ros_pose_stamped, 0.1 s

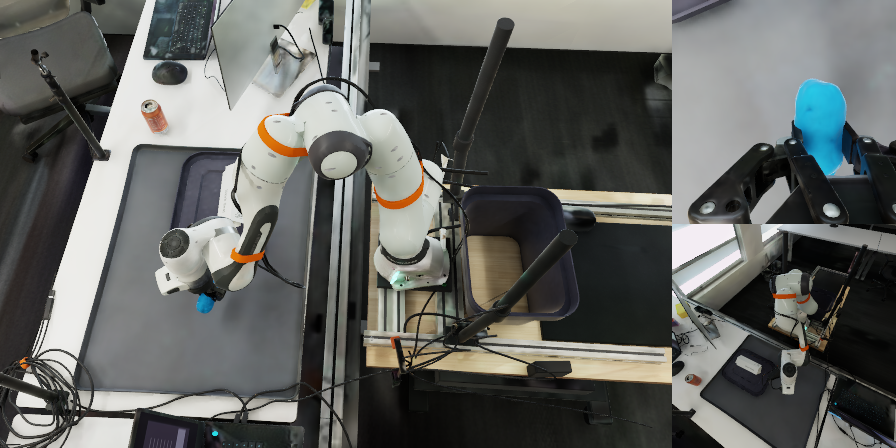R 164 -526 90, -1 0 -100, 28 96 0, 35. Camera 609 -148 1454, -45 -3 -89, -7 100 0
pose: {position: {x: 0.1641, y: -0.5261, z: 0.0901}, orientation: {x: -0.141, y: -0.990, z: 0.000, w: 0.003}}
gripper: {position: 0.0354}

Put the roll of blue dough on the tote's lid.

pose: {position: {x: 0.1636, y: -0.5262, z: 0.0894}, orientation: {x: -0.141, y: -0.990, z: -0.001, w: 0.003}}
gripper: {position: 0.0001}
